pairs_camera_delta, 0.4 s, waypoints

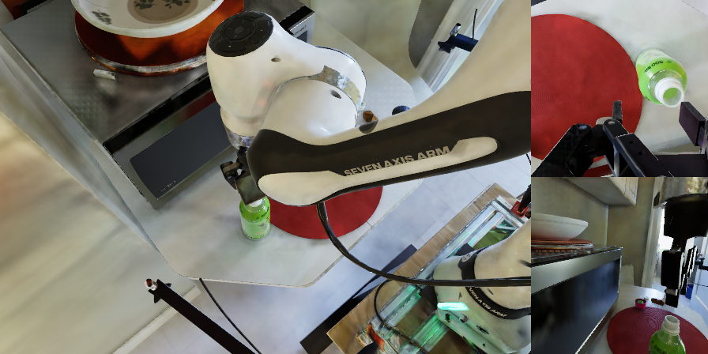R -1 8 651, 7 45 89, -92 37 -12, 57. Camera 826, 0 -45 -89

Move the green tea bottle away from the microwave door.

position x=-22 y=+13 z=-11 rotation rx=+0.1 ry=-4.9 rz=-0.5
